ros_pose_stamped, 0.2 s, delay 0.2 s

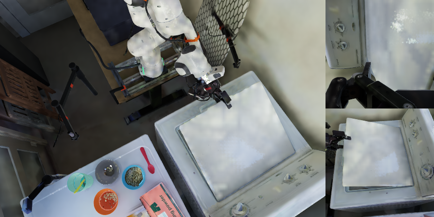R 497 161 158, 78 23 -58, -59 -3 -81, 88. Camera 636 -267 1158, -26 14 -95, 48 88 0
pose: {position: {x: 0.4969, y: 0.1605, z: 0.1580}, orientation: {x: -0.674, y: 0.578, z: -0.249, w: 0.387}}
gripper: {position: 0.0884}

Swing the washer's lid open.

pose: {position: {x: 0.5638, y: 0.1601, z: 0.2959}, orientation: {x: -0.648, y: 0.566, z: -0.285, w: 0.423}}
gripper: {position: 0.0880}
